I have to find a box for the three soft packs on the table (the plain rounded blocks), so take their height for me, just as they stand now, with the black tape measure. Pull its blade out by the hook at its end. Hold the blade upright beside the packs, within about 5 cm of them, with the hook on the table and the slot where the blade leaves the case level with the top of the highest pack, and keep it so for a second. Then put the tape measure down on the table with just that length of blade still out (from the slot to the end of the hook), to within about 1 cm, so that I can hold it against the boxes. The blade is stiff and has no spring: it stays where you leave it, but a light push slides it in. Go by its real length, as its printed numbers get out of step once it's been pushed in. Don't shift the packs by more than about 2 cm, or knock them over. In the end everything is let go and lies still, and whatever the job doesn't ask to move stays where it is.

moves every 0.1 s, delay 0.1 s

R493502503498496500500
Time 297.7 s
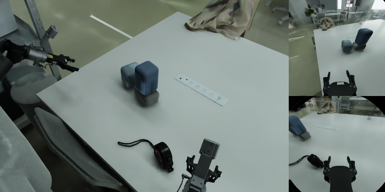C547 R553682341539555574588501452070e462677257 L417685472573560534542500409071e334661377

R487504507497491500500
R481507509495487500500
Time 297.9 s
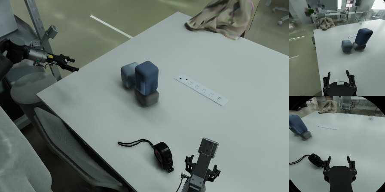C547 R550683343535557575591501458070e464677256 L417685472573560534542500409071e334661377

R478509510493485500500
R476509511492483499500
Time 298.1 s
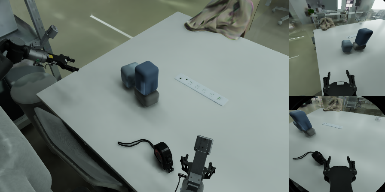C547 R545685345526560575595499467070e467675253 L417685472573560534542500409071e334661377

R477508511492481499500
R479507511493481499500
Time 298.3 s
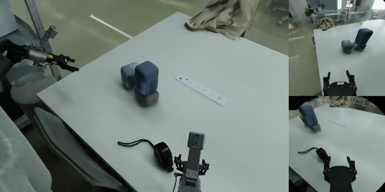C547 R539687348514565575599497484070e473672249 L417685472573560534542500409071e334661377

R481507510493482499500
R482507509492482499500e536478486
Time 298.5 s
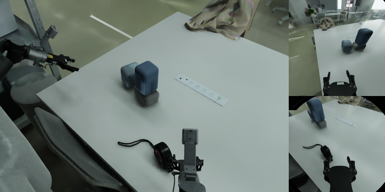C547 R535688349507568573600497494070e478670247 L417685472573560534542500409071e334661377

R484505508493483499500e539475487
R494504503495489498500
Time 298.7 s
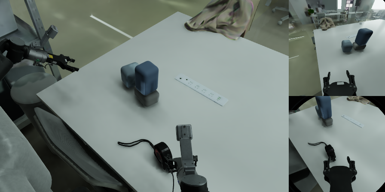C547 R532689351498571570600496506070e484666245 L417685472573560534542500409071e334661377

R494504503495490499500
R491504504495488500500
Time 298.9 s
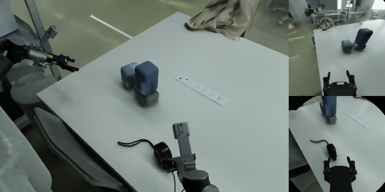C547 R530690352494573568599497513070e488663245 L417685472573560534542500409071e334661377

R493502505495489499500e528477496
R496501504496490499500e529474496
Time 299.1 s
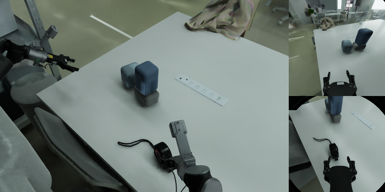C547 R527691353488575565598498521070e493659245 L417685472573560534542500409071e334661377

R498502500495489498500
R497502501495489499500
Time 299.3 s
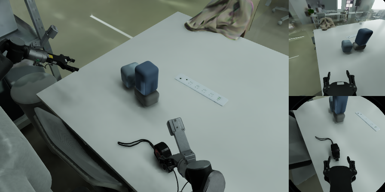C547 R526691353483577561596498529070e498656245 L417685472573560534542500409071e334661377

R499501502497493499500
R499500503496490499500e522478506
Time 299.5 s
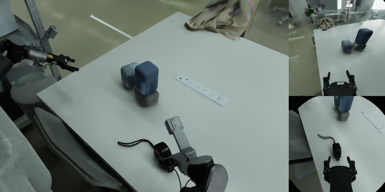C547 R526692353480579558594498535070e501653246 L417685472573560534542500409071e334661377

R496502502494485500500e528473511
R503500500495490498500
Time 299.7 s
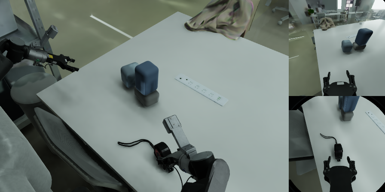C547 R524693354473581552589500545070e505649248 L417685472573560534542500409071e334661377

R503497502498497499500
R502499501
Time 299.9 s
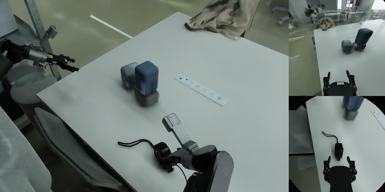C547 R524692354472582550588500547070e507647249 L417685472573560534542500409071e334661377

R501500500
hold
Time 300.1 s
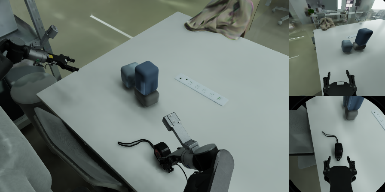C547 R525692354473582550588501547070e507647249 L417685472573560534542500409071e334661377

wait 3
R498508504497500498500
R495515508494500496500
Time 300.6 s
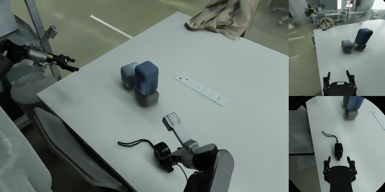C547 R525693354474583549588500547070e508647250 L417685472573560534542500409071e334661377

R491519514493499496500
R492518515493499495500e511493517
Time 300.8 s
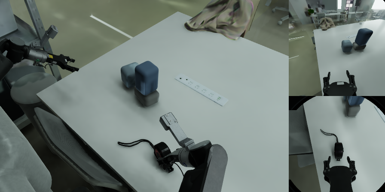C547 R523698356477587544588500547070e509647253 L417685472573560534542500409071e334661377

R493516513494500496500e512489515
R497512508494500496494
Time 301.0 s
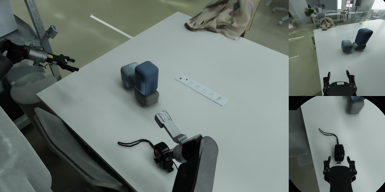C547 R521701359479589540588499547070e510646256 L417685472573560534542500409071e334661377

R497510507495500497494
R496508507496500498500
